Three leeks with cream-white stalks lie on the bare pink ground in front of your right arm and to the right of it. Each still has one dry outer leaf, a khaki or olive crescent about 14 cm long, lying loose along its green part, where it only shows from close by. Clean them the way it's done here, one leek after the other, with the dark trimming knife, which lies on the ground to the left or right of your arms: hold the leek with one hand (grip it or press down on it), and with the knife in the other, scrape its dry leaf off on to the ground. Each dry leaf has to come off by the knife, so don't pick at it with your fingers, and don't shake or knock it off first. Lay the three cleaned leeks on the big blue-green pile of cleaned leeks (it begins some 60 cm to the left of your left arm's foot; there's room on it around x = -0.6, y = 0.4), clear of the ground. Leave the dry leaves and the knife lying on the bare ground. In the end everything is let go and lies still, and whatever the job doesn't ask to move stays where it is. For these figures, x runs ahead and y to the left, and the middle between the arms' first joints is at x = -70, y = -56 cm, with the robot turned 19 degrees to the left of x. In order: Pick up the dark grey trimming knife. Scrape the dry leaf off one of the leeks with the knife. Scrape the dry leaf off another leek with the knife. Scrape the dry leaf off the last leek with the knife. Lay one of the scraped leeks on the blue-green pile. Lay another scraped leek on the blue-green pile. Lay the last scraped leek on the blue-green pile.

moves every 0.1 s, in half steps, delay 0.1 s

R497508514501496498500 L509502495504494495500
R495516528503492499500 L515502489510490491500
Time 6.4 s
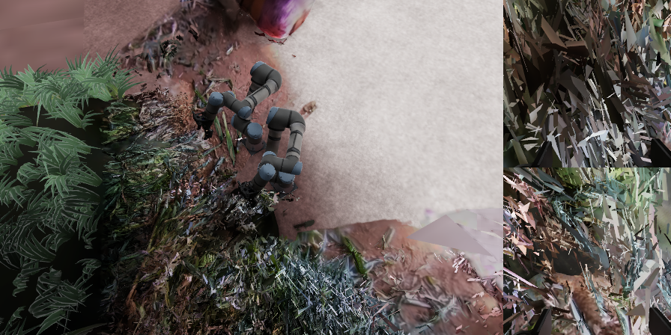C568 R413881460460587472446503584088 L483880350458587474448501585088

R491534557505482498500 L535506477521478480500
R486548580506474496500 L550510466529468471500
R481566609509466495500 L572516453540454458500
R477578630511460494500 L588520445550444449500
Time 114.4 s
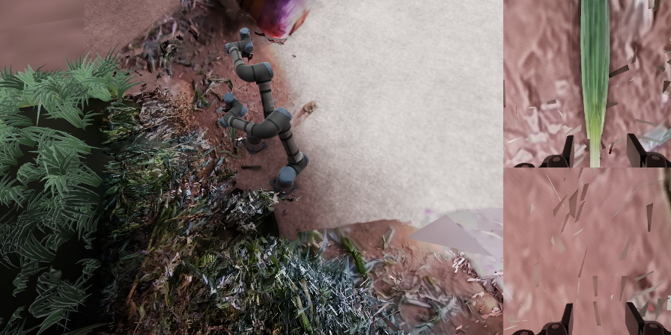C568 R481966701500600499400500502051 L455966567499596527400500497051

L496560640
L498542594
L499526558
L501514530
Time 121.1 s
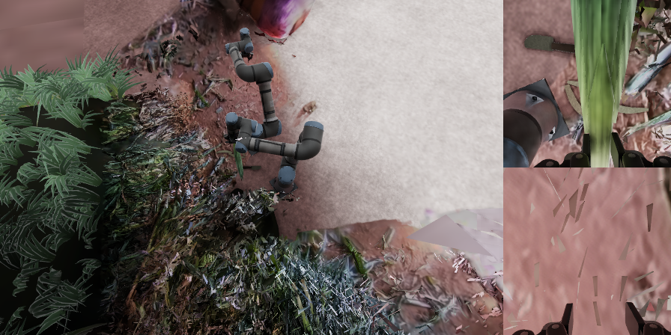C568 R481966701500600499400500502051 L466918469499600506402500481022

L580428263496494499490
L583438262496496499490
L584444260
L586452261
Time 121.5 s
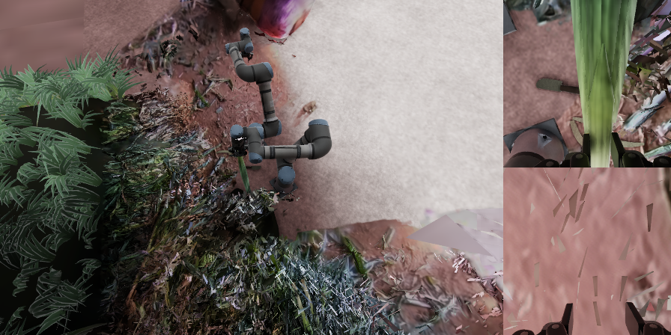C568 R481966701500600499400500502051 L475909440499600504402500478022

L588460261
L592466261
L594470262
L598474261
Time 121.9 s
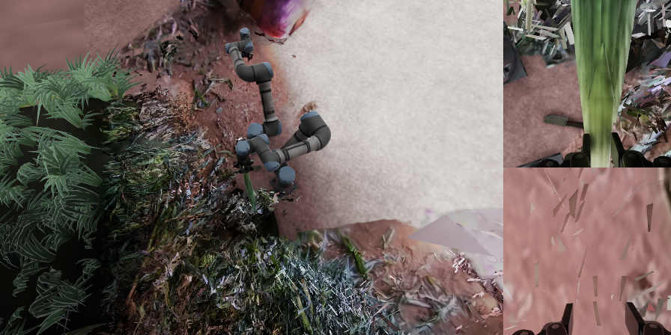C568 R481966701500600499400500502051 L484904411500600503403500478022

L600476262496500499490
L604476264494500500490
L608478265490500498490
L610480264490500498490
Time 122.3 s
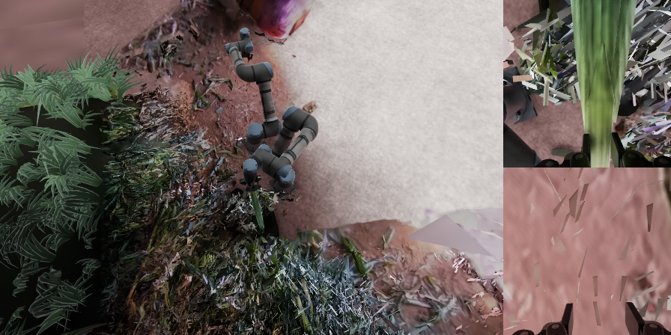C568 R481966701500600499400500502051 L495902382500600503403500478022

L613482263488500497490
L611484262488500497490
L609488261488500497490
L606492258486500497490
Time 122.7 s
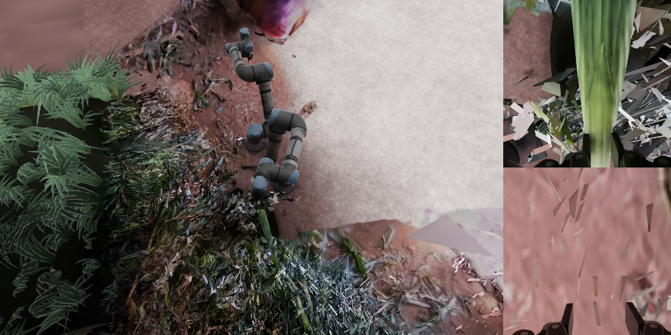C568 R481966701500600499400500502051 L508900353500600498403500478022

L601494256486500497490
L597498254486500497490
L591502252486500497490
L585504252486500497490
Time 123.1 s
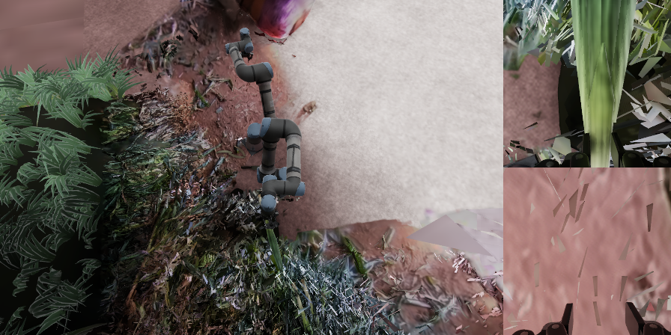C568 R481966701500600499400500502051 L519899324501600493403500478022

L581508250486500497490
L576510248486500497490
L574512247486500497490
L569514248486500497490
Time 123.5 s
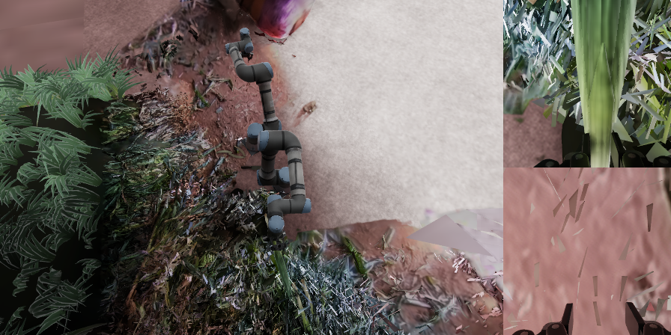C568 R481966701500600499400500502051 L529900294502599488403500478022

L567516247487500495490
L567520247487500495490
L567522247487498495490
L569528248486498497490
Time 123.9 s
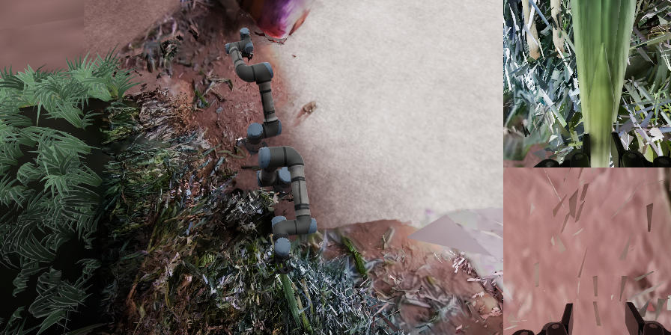C568 R481966701500600500400500502051 L537903264504598482403500478022

L569532250486500497490
L572538251486500497490
L572544253488500497490
L571546266488500497490
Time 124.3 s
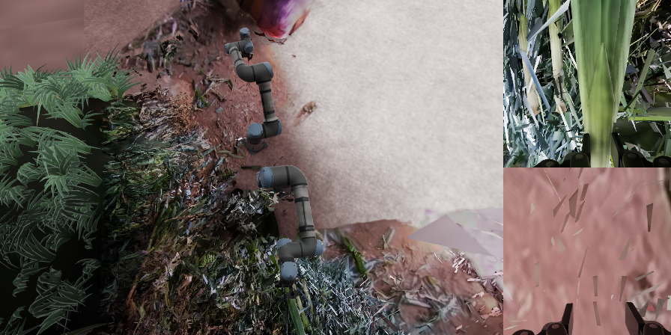C568 R481966701500600500400500502051 L545906234505597477403500477022

L568548278490500498490
L560544315492500499490
L549538347494500498490
L536528398
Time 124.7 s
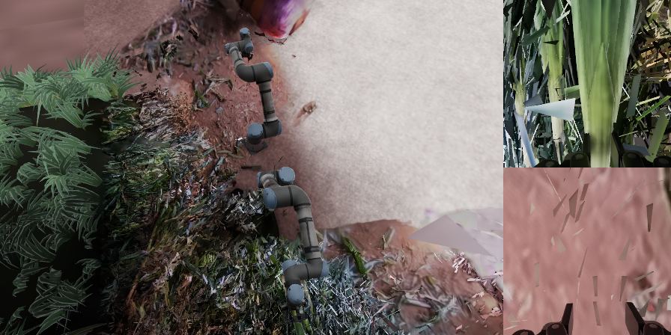C568 R481966701500600500400500502051 L552912207506596473403500477022

L523516436
L513508467
L508502484
L505498493
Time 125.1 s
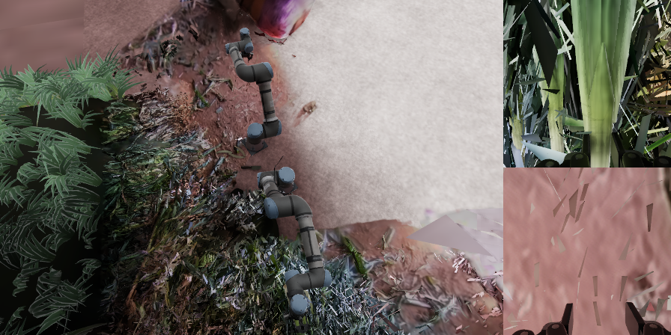C568 R481966701500600500400500502051 L555915197507596472403500477022

L505498498
L504496500
hold
hold
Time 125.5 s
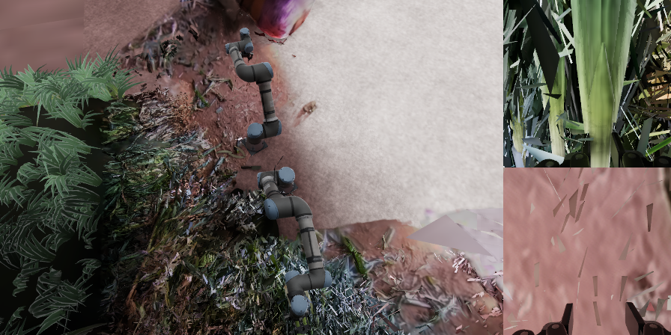C568 R481966701500600500400500502051 L556915197507596472403500477022

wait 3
L500518489
L502536479
L505564465
L508586452
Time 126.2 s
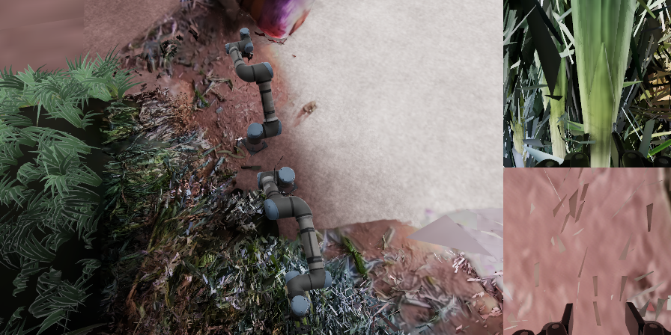C568 R481966701500600500400500502051 L556916196507596472403500477022

L508590452
L509586454
L508578462
L506570468
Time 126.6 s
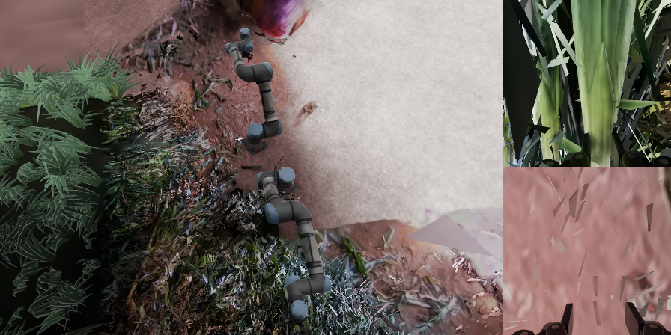C568 R481966701500600500400500502051 L557926191507596472403500477022

L505560476
L504552480
L503536486499500502529
L501526492502500501529
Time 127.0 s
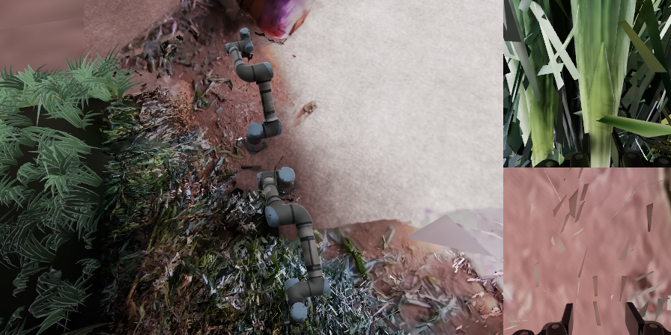C568 R481966701500600500400500502051 L558933187507596472403500477022

L500518496502500501529
L499512497502500501529
L499506497500500500526
L498504499500500500508
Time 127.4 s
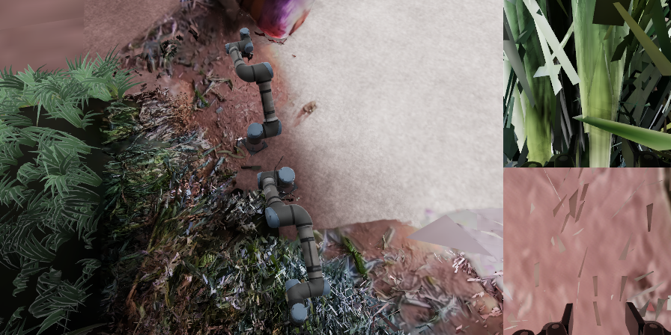C568 R481966701500600500400500502051 L558936187507596472403500477047

hold
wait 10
L500484504
L498468510
L496440522
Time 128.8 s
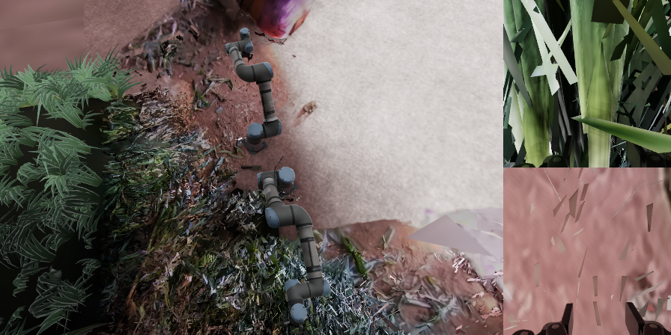C568 R481966701500600500400500502051 L558936187507596472403500477051

L495410530
L491384546
L486366557
L484356573
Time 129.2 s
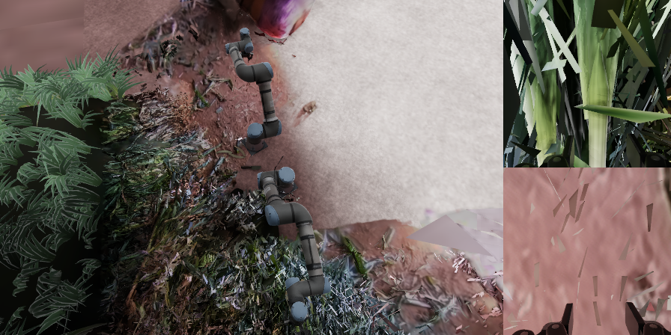C568 R481966701500600500400500502051 L557928190507596473403500477051

L479350586
L479362591
L479376591
L483400577
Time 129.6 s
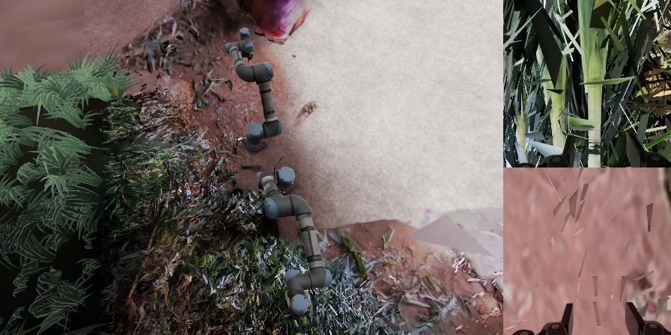C568 R481966701500600500400500502051 L555911199507596472403500477051

L486420563
L489446543
L493466528
L496480516
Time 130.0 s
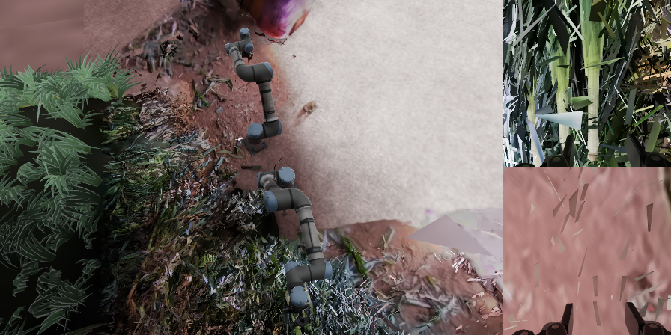C568 R481966701500600500400500502051 L553901207507596472403500477051

L499490508
L499494504
L499496502
hold
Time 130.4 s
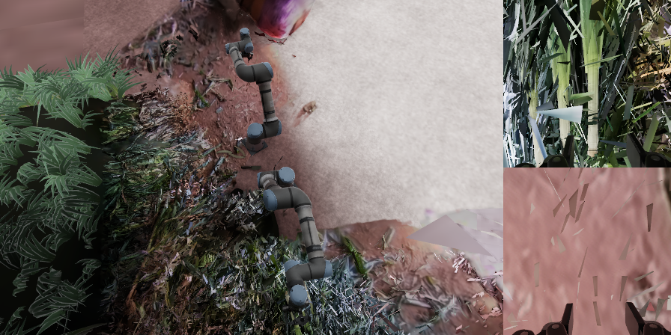C568 R481966701500600500400500502051 L553899208507596472403500477051

hold
hold
hold
hold
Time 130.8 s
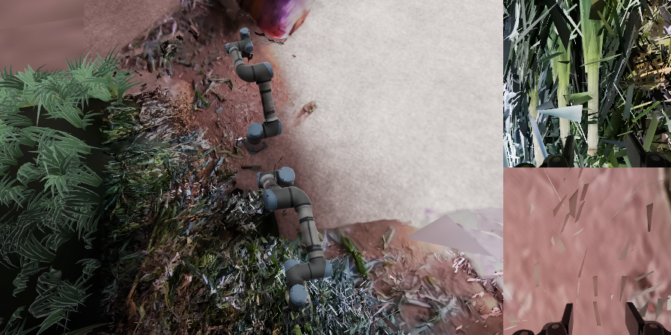C568 R481966701500600500400500502051 L553899208507596472403500477051

hold
hold
hold
hold
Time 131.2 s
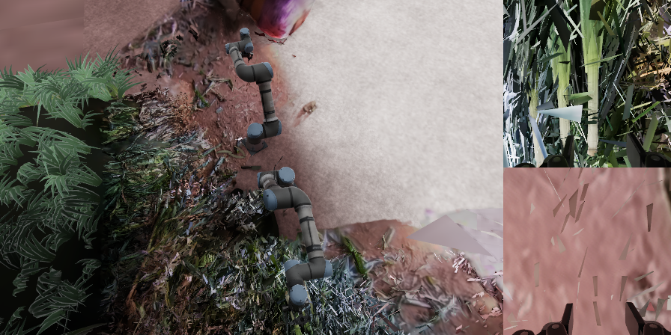C568 R481966701500600500400500502051 L553899208507596472403500477051

hold
hold
hold
hold
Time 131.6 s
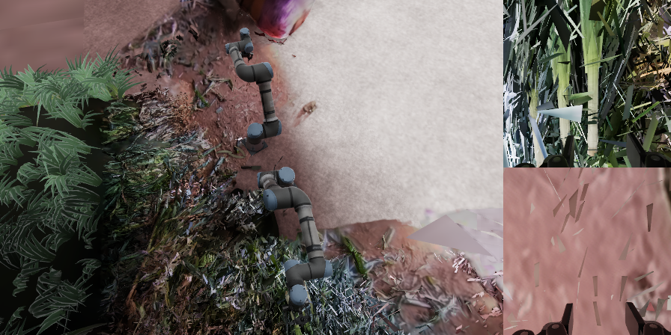C568 R481966701500600499400500502051 L553899208507596472403500477051

done
